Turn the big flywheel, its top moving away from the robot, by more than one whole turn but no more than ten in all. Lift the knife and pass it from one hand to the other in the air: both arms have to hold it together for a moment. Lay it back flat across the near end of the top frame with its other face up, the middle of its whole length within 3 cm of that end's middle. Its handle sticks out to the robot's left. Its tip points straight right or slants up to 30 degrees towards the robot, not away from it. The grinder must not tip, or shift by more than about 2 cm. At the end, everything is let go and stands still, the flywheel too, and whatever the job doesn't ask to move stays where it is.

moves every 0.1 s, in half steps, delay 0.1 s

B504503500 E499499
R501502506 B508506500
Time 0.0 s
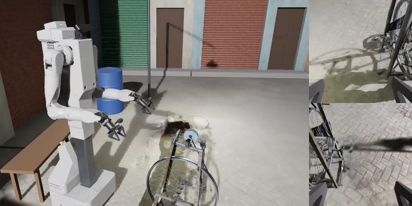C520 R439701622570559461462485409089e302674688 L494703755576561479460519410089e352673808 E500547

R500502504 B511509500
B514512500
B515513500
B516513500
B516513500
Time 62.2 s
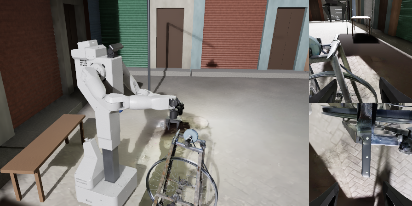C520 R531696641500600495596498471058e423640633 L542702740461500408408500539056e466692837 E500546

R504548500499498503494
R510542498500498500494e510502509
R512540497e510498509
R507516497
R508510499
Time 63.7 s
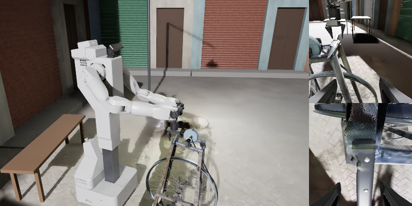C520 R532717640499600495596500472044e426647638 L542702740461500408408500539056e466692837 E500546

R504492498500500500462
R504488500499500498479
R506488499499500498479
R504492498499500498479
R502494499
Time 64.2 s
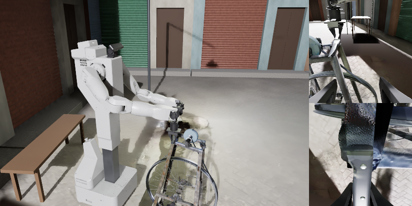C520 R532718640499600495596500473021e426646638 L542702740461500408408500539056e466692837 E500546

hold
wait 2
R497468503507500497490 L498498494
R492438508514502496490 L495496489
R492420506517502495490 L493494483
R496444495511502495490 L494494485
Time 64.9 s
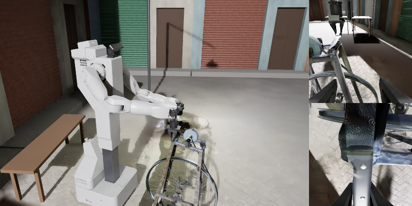C520 R532711642501600501596500472021e424645635 L542702740462500408408500538056e466692837 E500546

R492462512518502492490 L489494481e508490509
R488468533528502490490 L486494473e509490507
R483482547537500490490 L484492474
R483490536537502490490 L493488479
R484496539536502489490 L489490474
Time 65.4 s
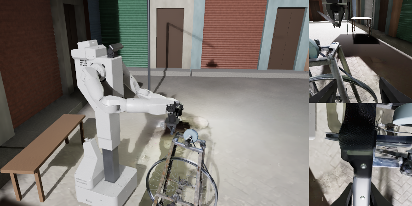C520 R531699648510597524595497470021e417644631 L539702734461500408408500539056e466692837 E500546

R482500545535502489490 L485490471
R483500551535500489490 L484492468e506496493
R485498550536500489490 L483492466e506496493
R484496548537502490490 L485490470
R483498547537502490490 L491488473
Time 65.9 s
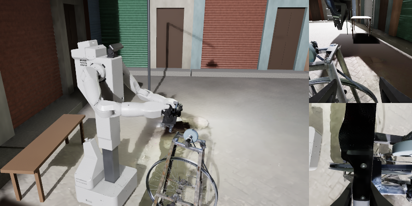C520 R529695659521582552594496467021e409652630 L536701728461501408408500539056e466692836 E500546

R484498548536502489490 L487488471
R485498550536502489490 L484490468
R484498553536500489490 L481490467
R485498552536500489490 L481492467
R485496552537502490490 L484492468
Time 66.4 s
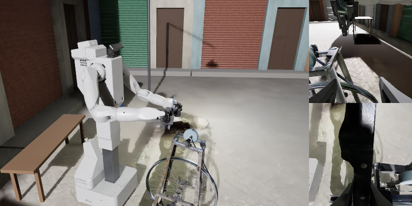C520 R527692670531559575593496464021e402661631 L535699723462500408408501538056e466692834 E500546

R485496552539502490490 L484492468
R487494556538500488490 L484490468499502503496
R486496558538500488490 L484490468
R491500539524500494490 L488492477
R491500534520500496490 L489492479
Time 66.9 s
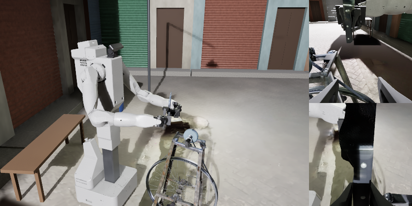C520 R524689681537529588592498462021e396671636 L532698717462500408408500538052e466693832 E500546

R495492533523500492490 L489494479
R495486533524500490490 L488494477
R494500527514500496490 L488494483
R494502522513500499490 L491494484
R495494519514500496490 L492494486
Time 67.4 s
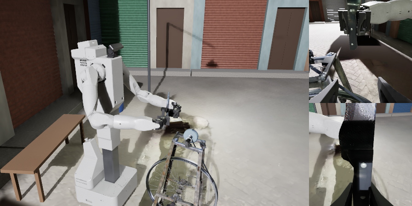C520 R523689687539514591592499461021e394676640 L531698714461500408408500539052e466694830 E500546

R497490519513500494490 L491494484
R498494520513500494490 L489494485
R498494520514500496490 L491494484
R496498521514500496490 L492494486
R496500515510500498490 L493494488
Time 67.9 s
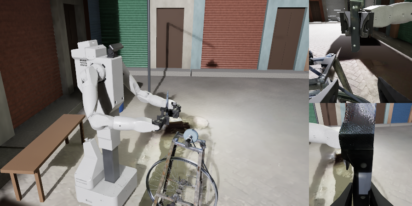C520 R523687691539504592592499461021e393679642 L530697712462500408408500538052e466694829 E500546

R497500508 L493494490
R500498504 L494496492
R501496502 L495496493
R501494502 L496496495
R501496502 L497498497
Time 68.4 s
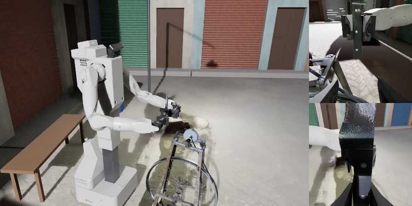C520 R522687692539501592592501461021e392681644 L530697711461499408408500539052e466694828 E500546

hold
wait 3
L492496471
L482492443
L481490445
L481488447
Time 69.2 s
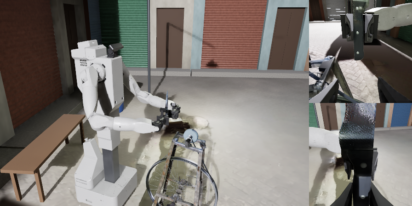C520 R522687692539500592592500461021e393681644 L528697705461500408408500539052e466694825 E500546

L486492452
L489492455
L494494472
L492498475500502500493
L493500479502500499493
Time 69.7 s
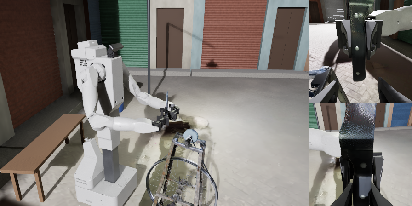C520 R522687692539500592592500461021e393681644 L524695694460499408408500540050e465695818 E500546

L495500478
L493496479
L493496483
L496496486
L497498488
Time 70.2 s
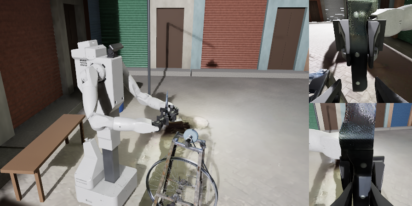C520 R522687692539500592592500461021e393681644 L522695690461500408408500539044e465695815 E500546

L496498486
L497498488
L499500494500500500460
L502500499500500500460
L503500501500500500471
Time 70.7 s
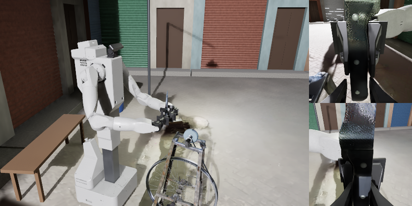C520 R522687692539500592592500461021e393681644 L521695687460500408408500540025e465695814 E500546

L504500500500500500481
L504500500500500500481
L503500503500498500481
R498496501
hold
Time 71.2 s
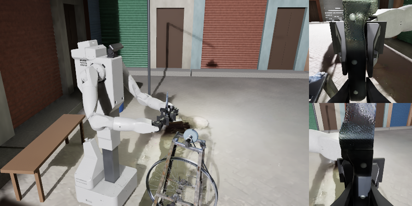C520 R523687692540500592592501460021e393681644 L520695687460500408408500540020e465695813 E500546

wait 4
R499498503500500500523
R499498503500500500523
R499498503500500500520
R503502497 L494496502
R503502497 L496496502
L498496501
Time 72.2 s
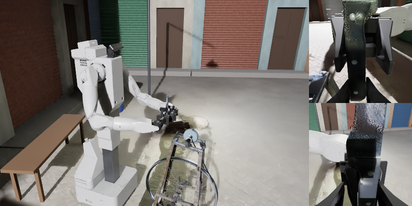C520 R522686693539500592592500461042e392681644 L521696686461501408408501539020e465695813 E500546

L500496500
R489500470 L500496500
R477498442
R470500426
R464506422498502501506
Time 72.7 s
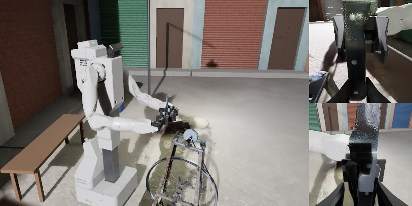C520 R520686687538499592592500462042e390680642 L521696687461500408408501539020e465695813 E500546

R459508430498502501506
R458510438
R449512443501508502500 L507496501509502496490
R443514448501514502500 L513496501518504490490
R435520454499516503500 L523494503522504486490
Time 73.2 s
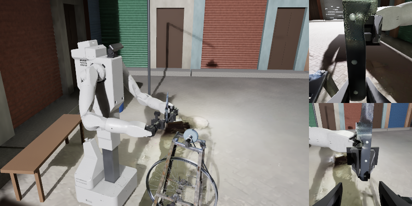C520 R510686671543499590590499457048e380677636 L521697687460504408408499540020e466695814 E500546

R432526459499516503506e410494489 L528482503522502484490
R428524465499516503506e409494491 L526482504522502484490
R430526469499516503500 L524486505520502485490
R425528472499514503500 L521490504520502487490
R427526468501514502500 L521488504522504486490
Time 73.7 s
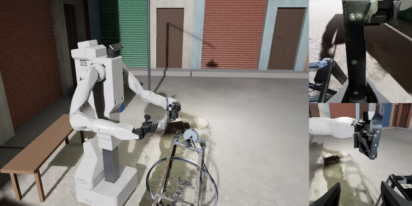C520 R496690661556499583583499444053e359674633 L526696687459526412409502542020e475688815 E500546

R429524467501514502500 L523486503522504484490
R431522467499516503506 L525484502520502485490
R427522468499516503506 L525486502520502485490
R426524471500514504500 L523488503522504484490
R453520483500508504500 L528492503525504483490
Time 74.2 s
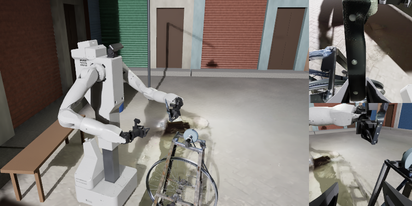C520 R480695653567499574574499433058e341667630 L530696688461547421411503546020e483681814 E500546

R481510495 L533492501529504481490
R501496502 L540494502533504479490
R503492501 L541492500532504479490
R503492501 L544496496530502478490
R500496500 L545500493530502478490
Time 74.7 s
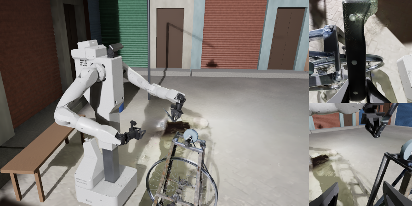C520 R475698651569501573573500431058e336663629 L536699689467573440414504551020e492670810 E500546

L542508491531504480490
L540512487531506480490
L542516486531506480490
L544518485531504480490
L545520483529504481490
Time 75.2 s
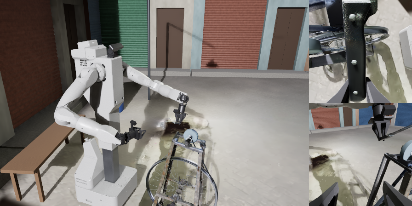C520 R475697651569500573573500431058e336663629 L547705689479591465417502555020e498659798 E500546

L542520482529506481490
L540522481531506480490
L537520480529506481490
L522506482517504488490
L506508484505502496490
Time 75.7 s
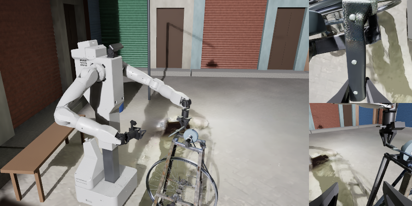C520 R475697651569500573573500431058e336663629 L557714688493599491419500558020e498650782 E500546

L501516493
L506526504
L503520501
L498518501
L496514495
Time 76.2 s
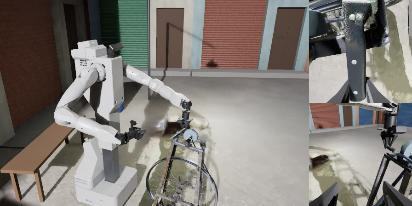C520 R475697651569500573573500431058e336663629 L558718687494599492419500558020e497650777 E500546

L498514494
L498514494
L498514496
L498512496
L498508496
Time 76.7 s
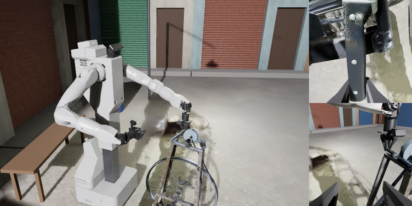C520 R475697651569500573573500431058e336663629 L558721687494599492419500558020e496651776 E500546

L500502496
hold
L500498496
L500498496
hold
hold
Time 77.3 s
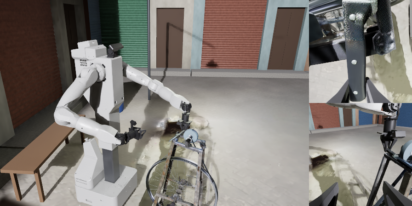C520 R475697651569500573573500431058e336663629 L558722686494599492419500559020e495652776 E500546

hold
hold
hold
hold
L500498500502500499527
L500498500502500499527
